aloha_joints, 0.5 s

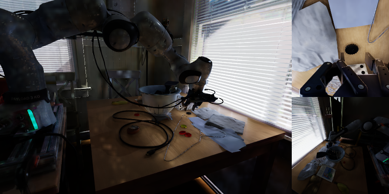R joints -18 73 23 -60 3 136 -82, 793 29 36, 15 39 -91, -94 35 0, 49. Camera 154 -671 373, 41 87 -28, 90 -43 1
[-0.307, 1.276, 0.407, -1.041, 0.045, 2.375, -1.439, 0.55]

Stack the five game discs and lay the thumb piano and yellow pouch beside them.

[-0.289, 1.337, 0.405, -0.968, 0.041, 2.363, -1.444, 0.55]
